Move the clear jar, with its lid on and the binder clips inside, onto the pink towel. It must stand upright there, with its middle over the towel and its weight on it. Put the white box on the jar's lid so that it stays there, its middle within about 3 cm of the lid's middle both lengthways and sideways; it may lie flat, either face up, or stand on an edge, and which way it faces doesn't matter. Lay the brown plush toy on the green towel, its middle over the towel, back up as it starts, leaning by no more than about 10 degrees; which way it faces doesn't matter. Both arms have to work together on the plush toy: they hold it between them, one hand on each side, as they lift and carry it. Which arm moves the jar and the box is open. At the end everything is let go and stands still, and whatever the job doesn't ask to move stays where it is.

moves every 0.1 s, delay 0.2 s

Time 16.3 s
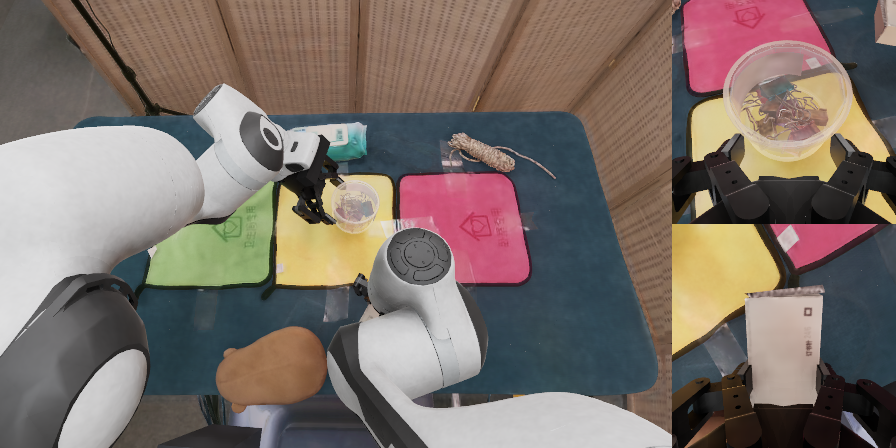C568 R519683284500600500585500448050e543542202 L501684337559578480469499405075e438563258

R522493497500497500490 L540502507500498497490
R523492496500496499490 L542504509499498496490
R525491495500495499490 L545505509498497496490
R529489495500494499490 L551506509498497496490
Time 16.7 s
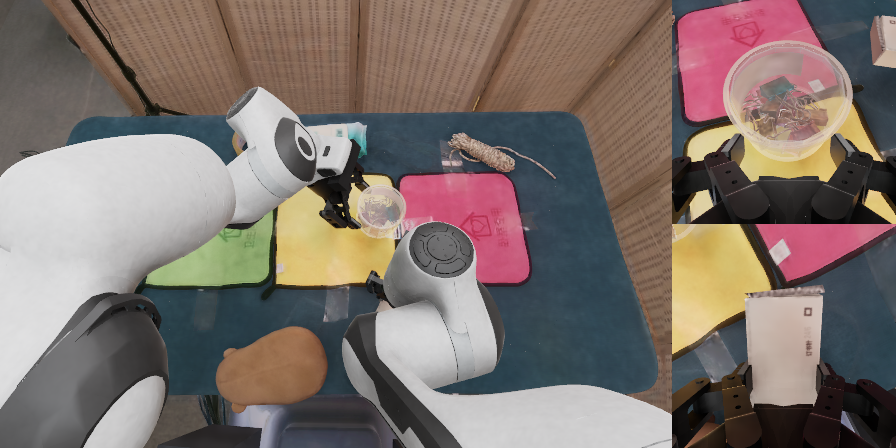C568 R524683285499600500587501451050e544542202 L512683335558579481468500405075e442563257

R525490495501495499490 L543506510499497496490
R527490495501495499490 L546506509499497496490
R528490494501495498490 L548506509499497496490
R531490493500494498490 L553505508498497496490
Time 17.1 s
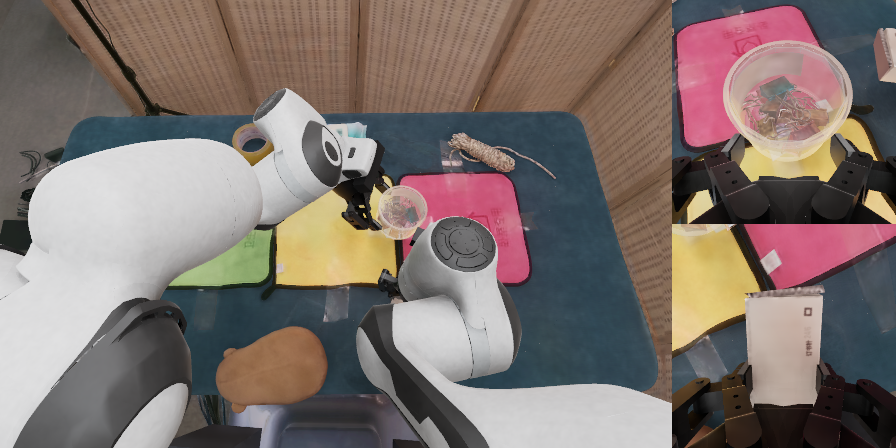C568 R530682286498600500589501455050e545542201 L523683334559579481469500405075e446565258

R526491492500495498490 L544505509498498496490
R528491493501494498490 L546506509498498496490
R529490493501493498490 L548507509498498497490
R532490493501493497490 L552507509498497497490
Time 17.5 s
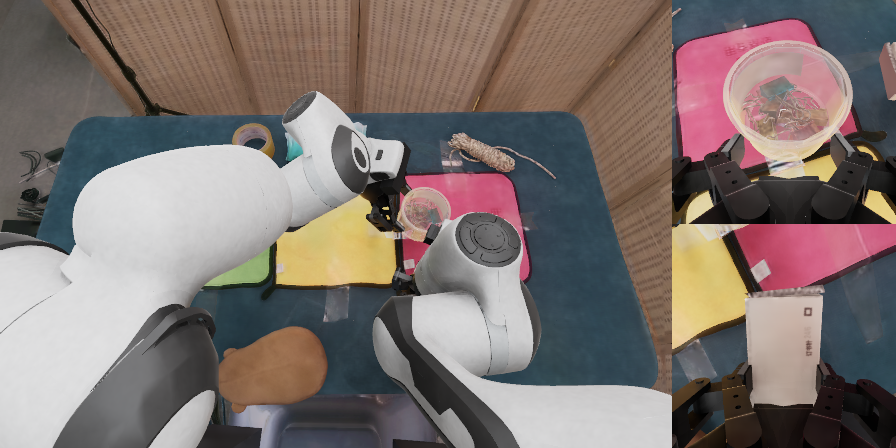C568 R536681287498600499591502458050e547542200 L535683333559578481469500405075e451568259

R527491492500494497490 L543507509499498497490
R527491492500494498490 L542516508499498498490
R528490493500493498490 L540525508499498498490
R527491493501494498490 L536527508498498498490
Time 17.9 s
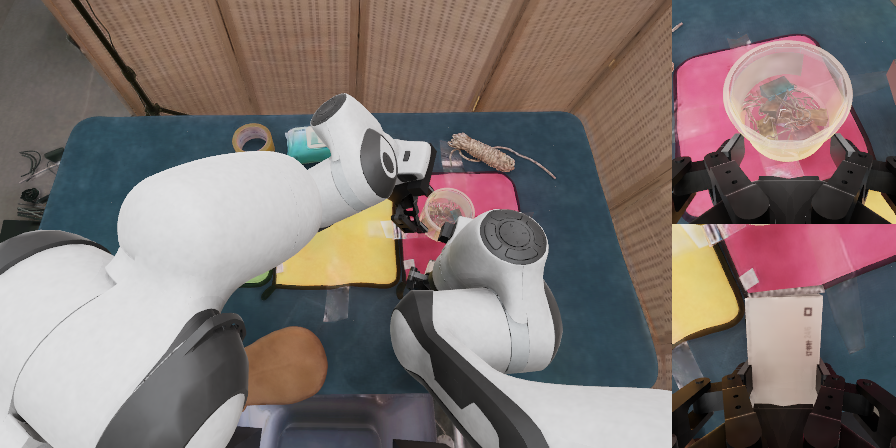C568 R542680287498600499593502463050e548542199 L547683332560578481469501405075e455572260

R526490494501495497490 L529533509498499498490
R522491494501495497490 L522534510498499498490
R519491493500495497490 L515532511499498498490
R516492493500496498490 L512528511499498498490
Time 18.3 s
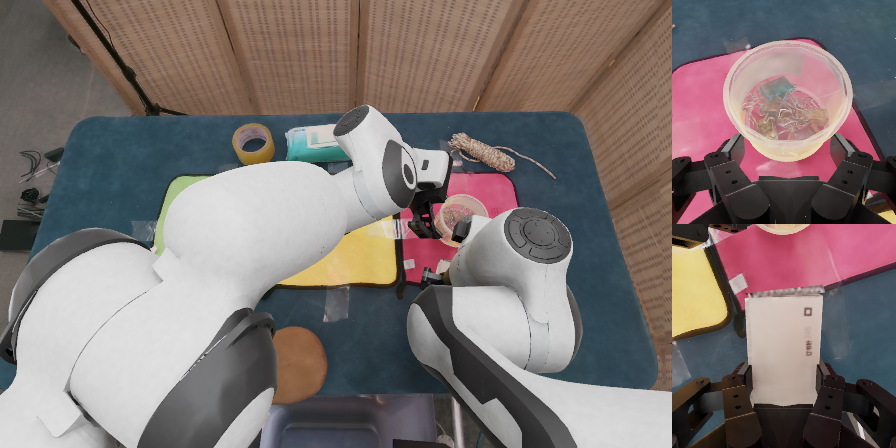C568 R548679287498600500594502467050e549542198 L554690331560578481469500405075e459578262

R515492493500497498490 L511522510499499497490
R514492494500497498490 L510517509499499497490
R513493494500497498490 L510515509500500497490
R512493494500497498490 L509514509500500497490
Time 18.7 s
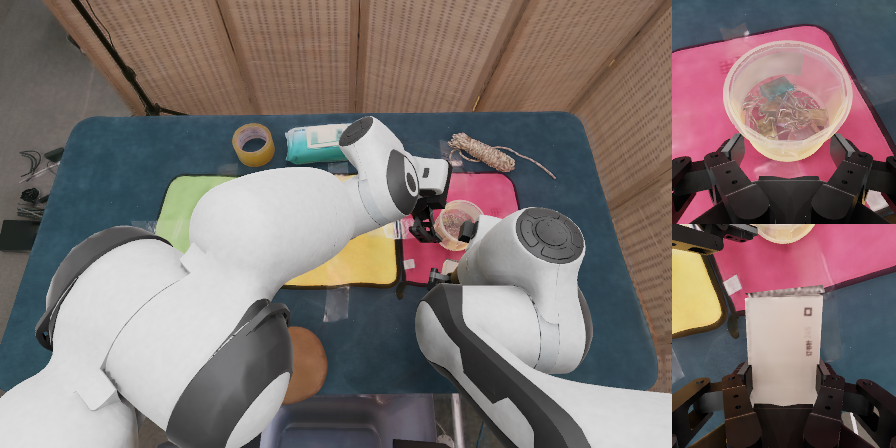C568 R550678287498600500595502469050e549542197 L555697331559578481470499404075e461582264

R511493494500497497490 L509514509500500497490
R511492494500497497490 L508515508500500497490
R511492495500498497490 L508515508500500497490
R511492495500498498490 L508513508500500497490
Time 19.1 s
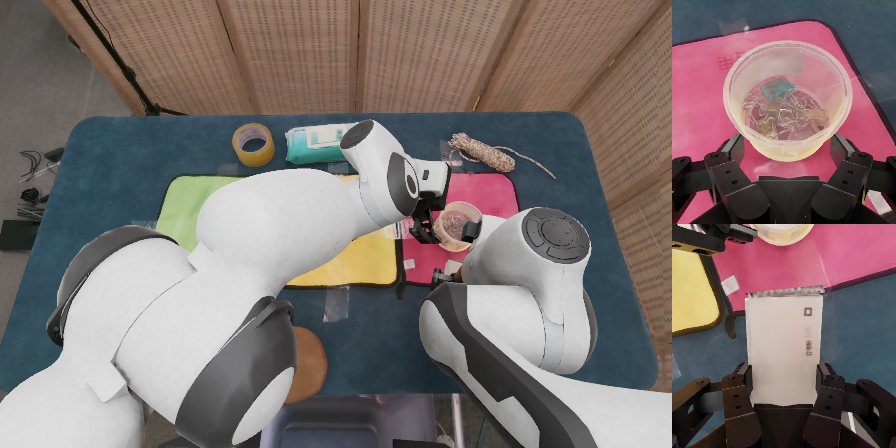C568 R551678287498600500595502470050e549542197 L555699332559578481471499404075e462584265

R510493495 L508510508500500496490
R509493494 L508507508500500496490
R508493494 L508506508500500496490
R508493494 L508505508499499496490
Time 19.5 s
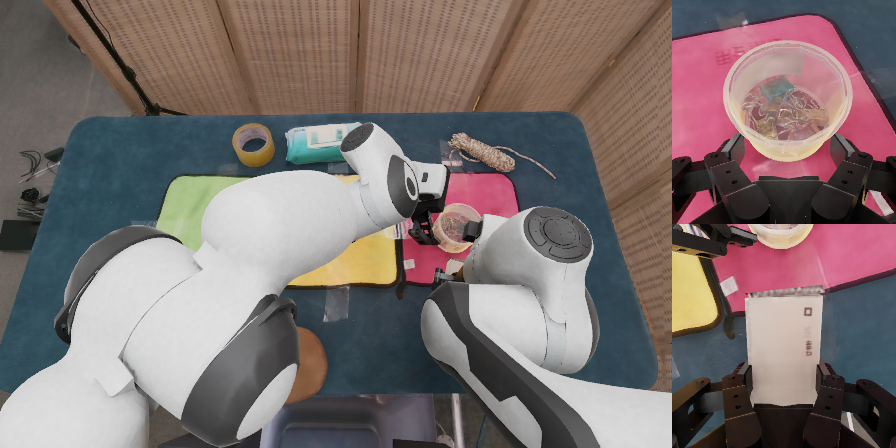C568 R552678287498600500595502470050e550542197 L555701332559579481470499405075e462585265

R508493494 L508505508499499496490
R507494495 L507505507499499497490
R504495496 L505504506
R501498496 L503502503
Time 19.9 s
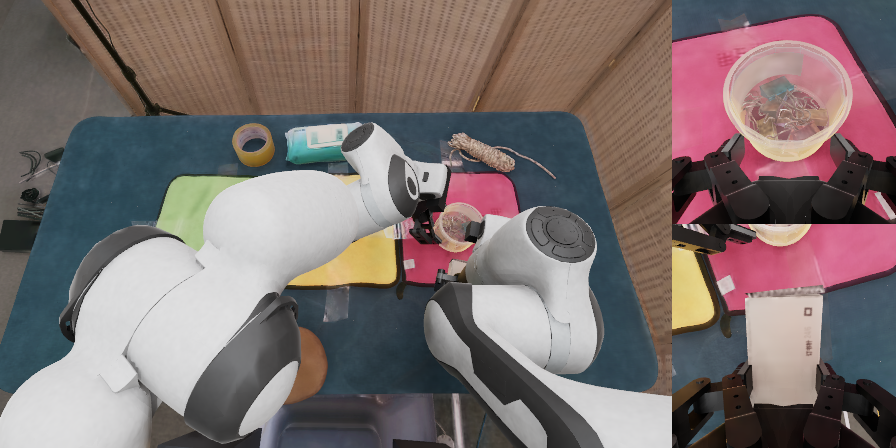C568 R554677287499600500596501472050e550542196 L556702333560578481470500404075e462586266

R499501496
R498503496
R499503497 L499499497
R499502499 L499499497
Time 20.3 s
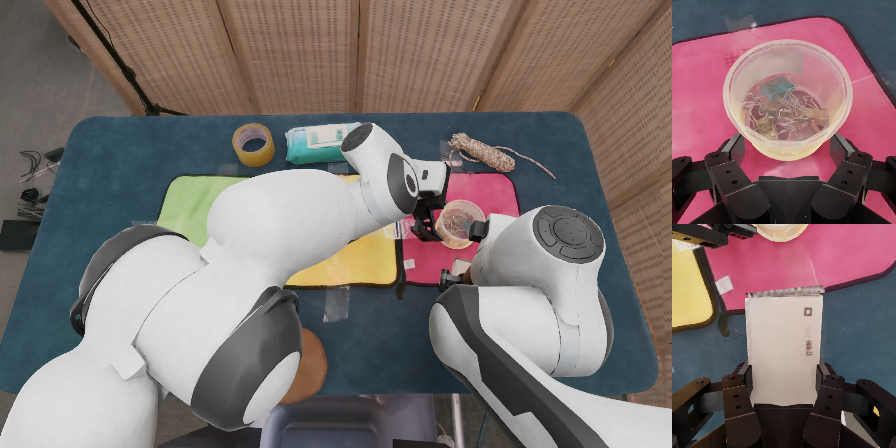C568 R554676286500600500596500472050e550542194 L557703334561577482471500404075e462588267

L499499497
R499500502 L499499497
R499500502 L499499497
R499500502 L499499497
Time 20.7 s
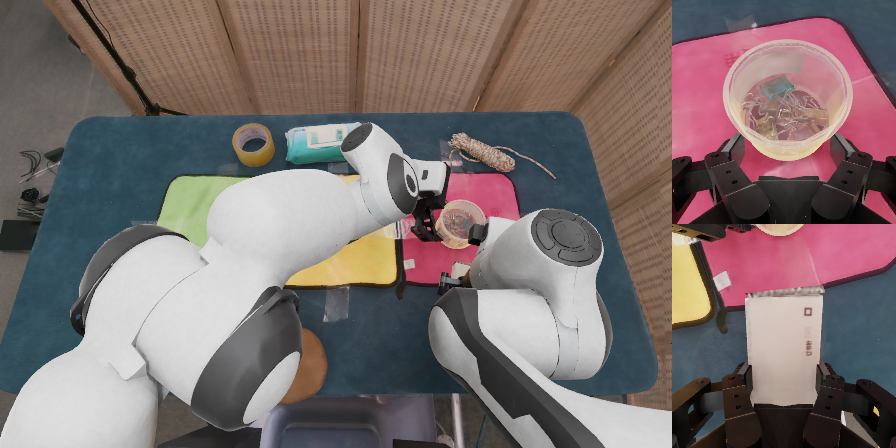C568 R554677285500600499596500472050e550542193 L557703334562577482471500404075e462589267

R499500502 L499500497
L499500498
L499500498
L499500498
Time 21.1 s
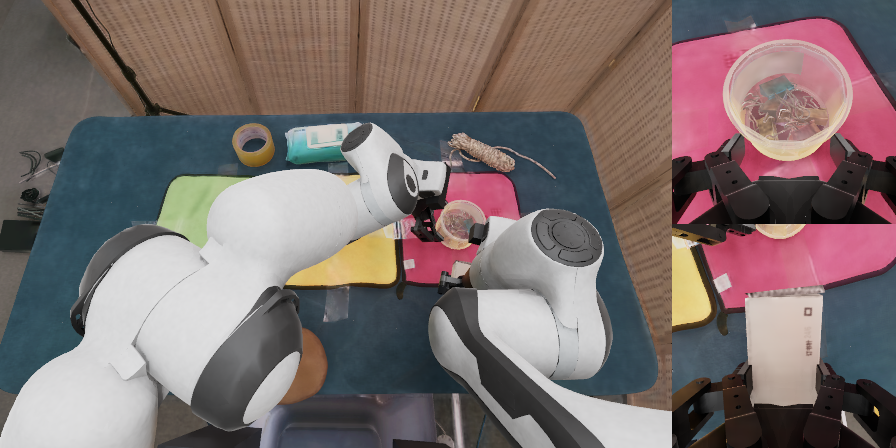C568 R554676286500600500596500472050e550542193 L557703334562577481471500404075e462589267

L499500498
L499500498
L499500498
L499500499
R500501504 L499499499500500500514
R501501507 L498499499500500500510
R503500514500498500490 L492494501500500500510
R504501521 L486489503500500500508
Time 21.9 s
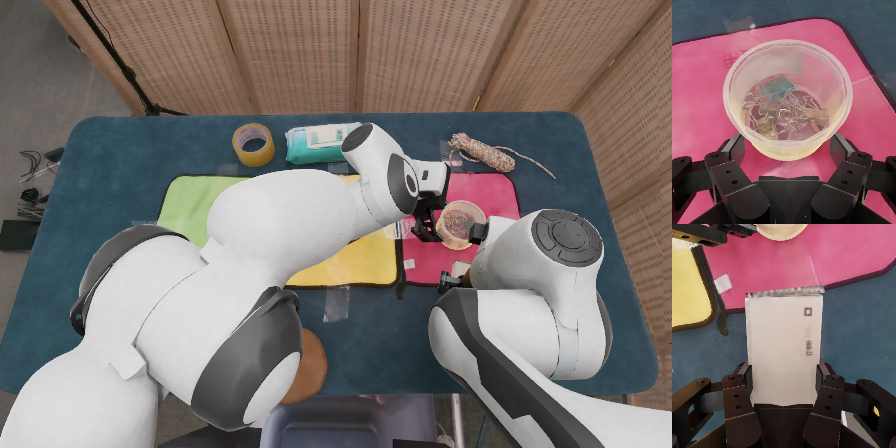C568 R554676286500600500596500472050e550542194 L557703334562576481471500404077e462588267

R507501530499497500490 L474480504501501500500
R509502537498496500490 L463473506
R509505535498496500490 L462473505500501500500
R509507535497496500490 L458476496500504501500
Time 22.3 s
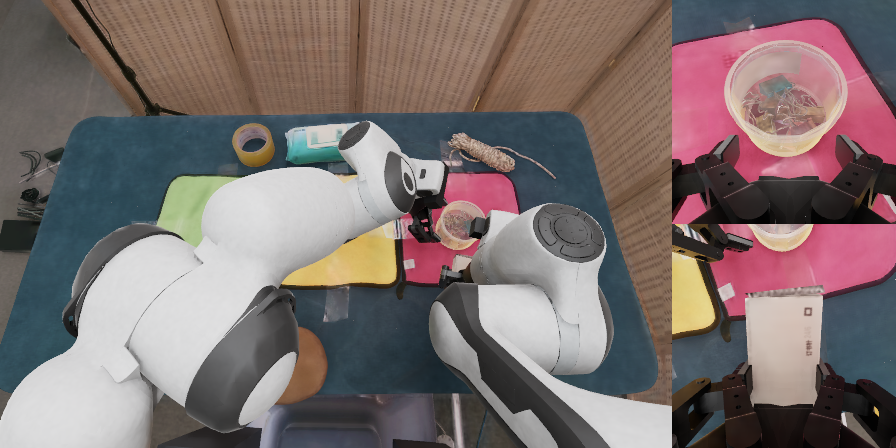C568 R555674290500600503596500473050e550542196 L554700334562576481470500405085e460585267

R508508535496496501490 L456481486500507501500
R507507536496496501490 L455486479501510502500
R507507537497496502490 L453489474501511502500
R506506537496496503490 L451490473502512503500
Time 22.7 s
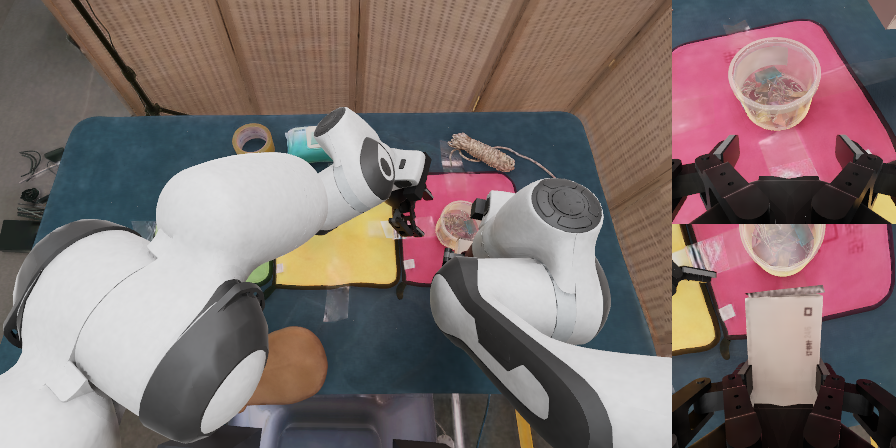C568 R558675299502600503597498476050e550542203 L543694333561576477465500406085e454578265

R506506537496496503490 L450490472502512503500
R506506537496497503490 L449490472502513503500
R506506537497497503490 L449490472502513503500
R505507537497497503490 L449490472502513504500
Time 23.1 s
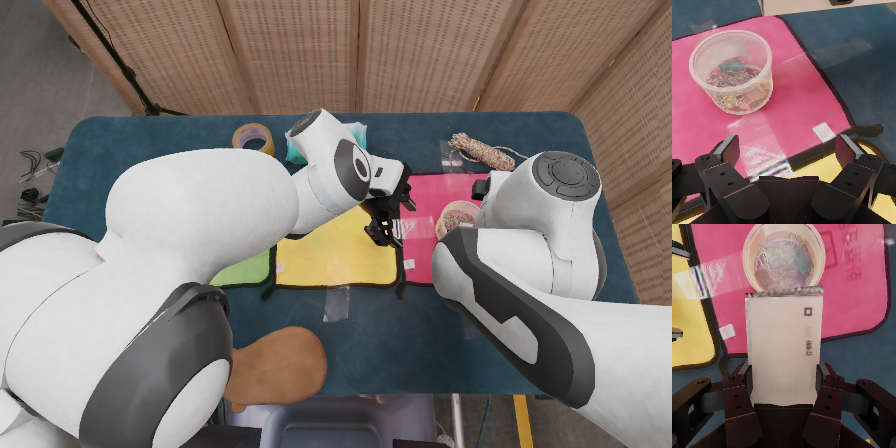C568 R560674307503600503598498478050e549543211 L531691325559576471455501411085e449571262

R505507536496496503490 L449490473502513504500
R505507536496496503490 L450490473502514504500
R506507537496496503490 L451490474503514503500
R506507536497497503490 L451490474503513503500
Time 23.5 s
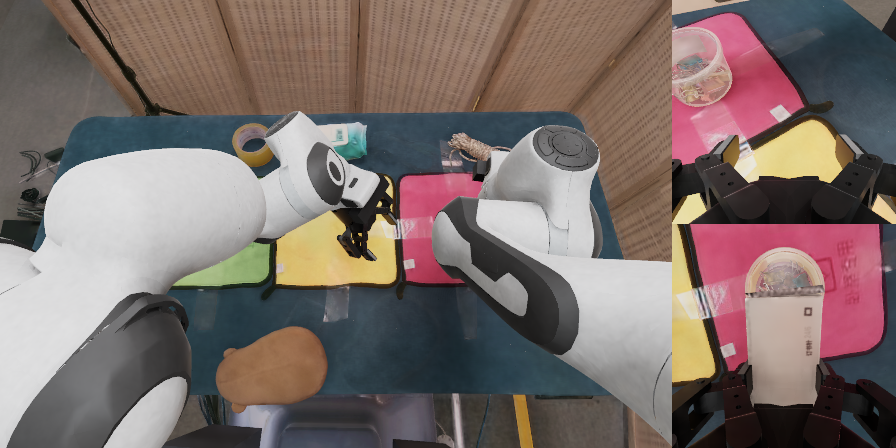C568 R562674315503600503598498481050e548545217 L520689318554576465445500416085e444565258

R507508536497497503490 L450490474503513503500
R507508535497497503490 L450490474502513503500
R506512530497497503490 L450489474502513504500
R505516526497497504490 L450489475503513504500
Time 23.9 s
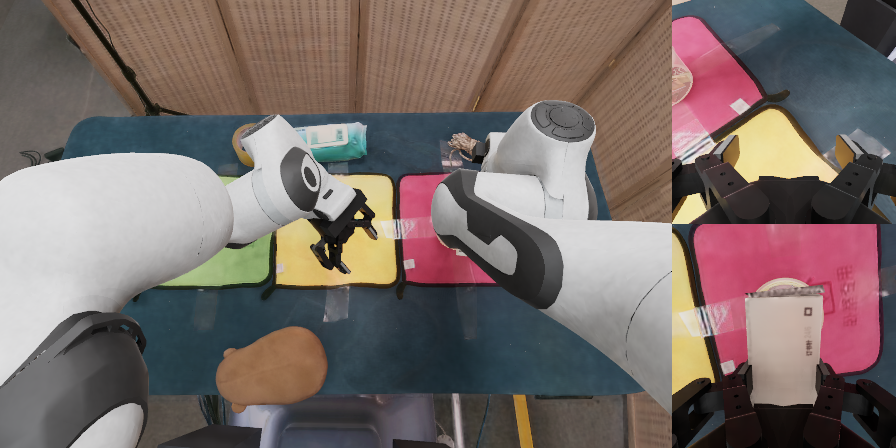C568 R564674324503600502599497483049e547547225 L505687309549577458434501425085e439559253

R504519522497497504490 L451490476503514503500
R503523516497498504490 L451490476503514503500
R501524513497499504490 L451490476503513503500
R500525511498499504490 L450490476503513503500
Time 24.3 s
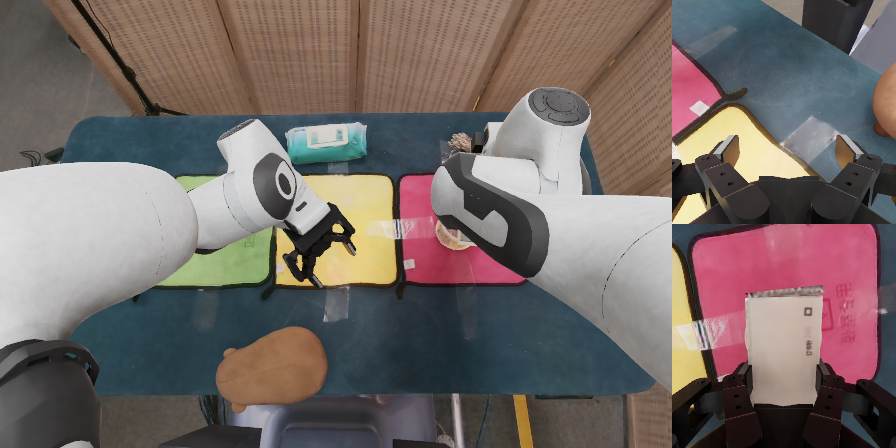C568 R565677329503600502599497485049e547550230 L493684301542577453424501434085e435555248

R499524511499499504490 L450490476503513503500
R499522510499499504490 L450489476503513503500
R499521510499499504490 L451489477503513504500
R498516510500499504490 L463492485503510503500
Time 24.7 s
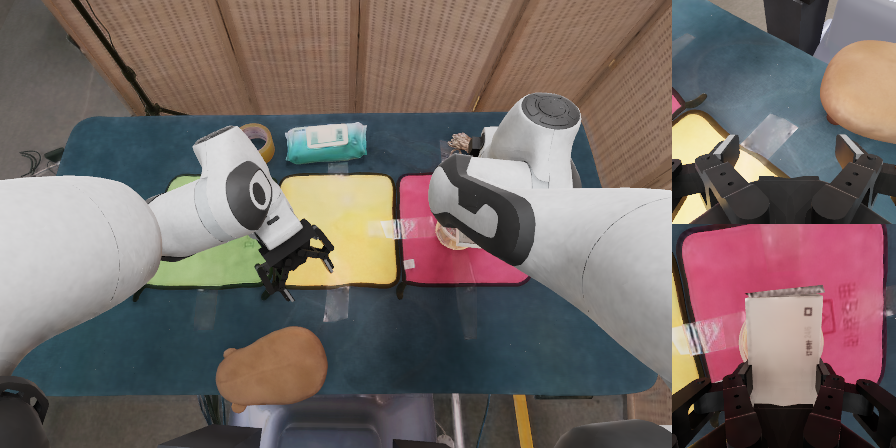C568 R566682329503600500599497485049e546552234 L480682293536578448417501444085e432551242

R498514510500499504490 L466492487503509503500
R498513510500499504490 L468493489503509503500
R498512509500499504490 L468494490503508503500
R498512509500499504490 L470494492503507503500
